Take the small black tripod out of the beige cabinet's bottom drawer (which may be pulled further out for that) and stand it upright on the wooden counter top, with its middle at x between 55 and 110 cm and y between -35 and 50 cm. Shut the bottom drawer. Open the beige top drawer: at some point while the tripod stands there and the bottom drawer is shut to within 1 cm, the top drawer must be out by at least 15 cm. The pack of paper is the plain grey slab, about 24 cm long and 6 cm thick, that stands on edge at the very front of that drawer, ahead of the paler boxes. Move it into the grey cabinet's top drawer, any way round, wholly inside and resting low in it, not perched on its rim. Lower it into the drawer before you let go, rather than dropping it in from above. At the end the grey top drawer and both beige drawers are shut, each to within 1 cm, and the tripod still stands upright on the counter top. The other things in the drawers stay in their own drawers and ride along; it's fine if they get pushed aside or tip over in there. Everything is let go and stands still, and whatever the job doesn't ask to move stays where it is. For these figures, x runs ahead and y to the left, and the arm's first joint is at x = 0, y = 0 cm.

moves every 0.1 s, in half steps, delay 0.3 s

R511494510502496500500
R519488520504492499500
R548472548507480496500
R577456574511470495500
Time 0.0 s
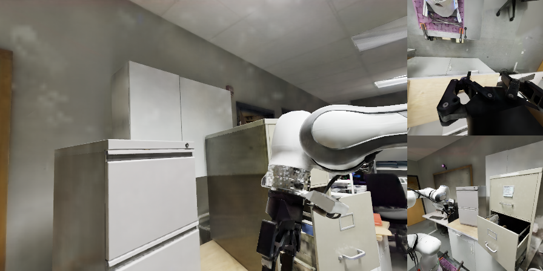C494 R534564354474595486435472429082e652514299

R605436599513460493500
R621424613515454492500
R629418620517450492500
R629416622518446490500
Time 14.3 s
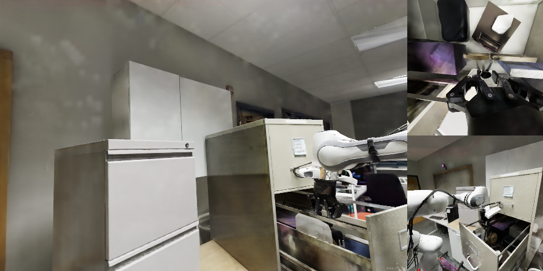C494 R612571449495599513539514409035e658511328

R498504499
R498504499
R498504499
R498504499
R498504499
R498504499
R498504499
R496504499
R498488499
R498474499
R498436499
R500398498
R501362498
R502340491
R504320489494498501490
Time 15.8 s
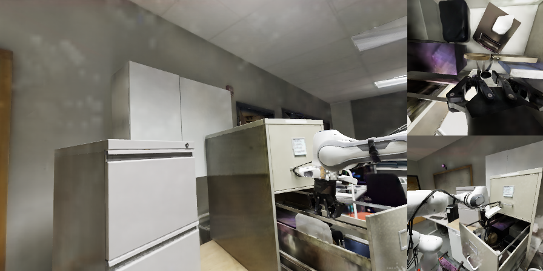C494 R612568450495599514539515409035e658510328

R506306488492496502490
R506296488492494500490
R503290487493494497490
R490296484494494493490
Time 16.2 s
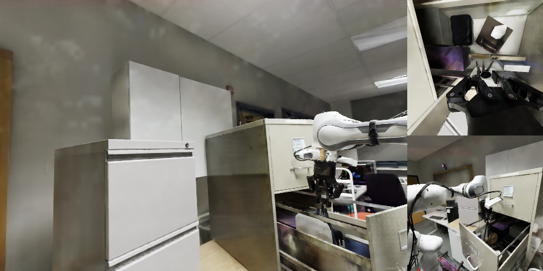C494 R615547450494599516537517409035e655509329

R478304478495492489490
R451334466495492487490
R428362457495492487490
R387398440496490491490
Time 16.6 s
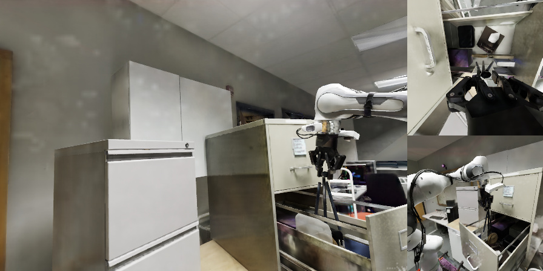C494 R618521449494598516536517408035e648506334

R357424423496490493490
R334458414496492499490
R323482410494494501490
R329526427495496503490
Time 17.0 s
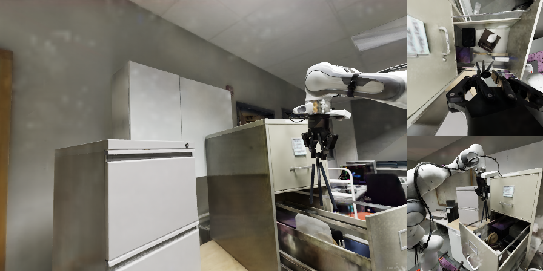C494 R607506444499598518539516409035e639502337

R335560444493496504490
R350596473495496505490
R360618492495496505490
R374634505495496505490
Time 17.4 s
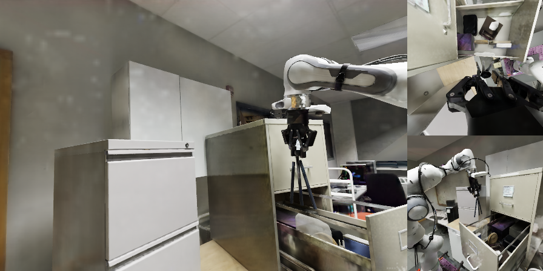C494 R583507435500598518540516410035e634500337

R381640511493496506490
R386640514493496506490
R388640520493498506490
R393640525493498506490
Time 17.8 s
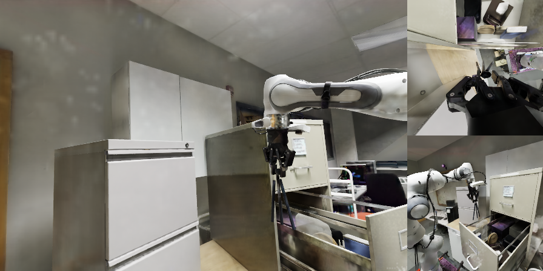C494 R565527438500598518541517410035e632500337

R396642530493498506490
R406644538493500506490
R414646547493500506490
R429648556493500504490
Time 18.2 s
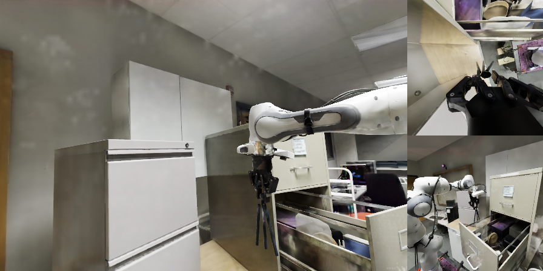C494 R550549442498598517541517410035e627499339

R439650564493500504490
R451650573492498502490
R459652579494496501490
R465642580494496501490
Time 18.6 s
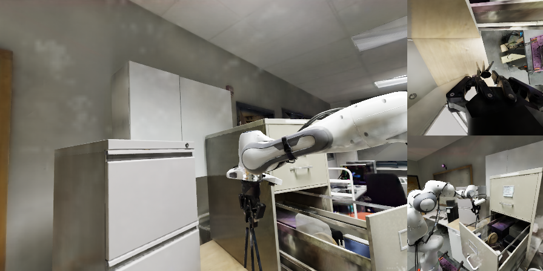C494 R541573450496599516539516409035e615499343

R472632581496496501490
R476604565496496499490
R479576550498494499490
R477548532498494500490
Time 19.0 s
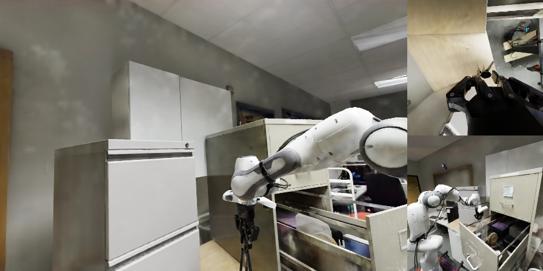C494 R537596459495599513538514409035e599501349

R474532520497494503490
R474514512497494505490
R478504509497494505490
R479500509497494505490
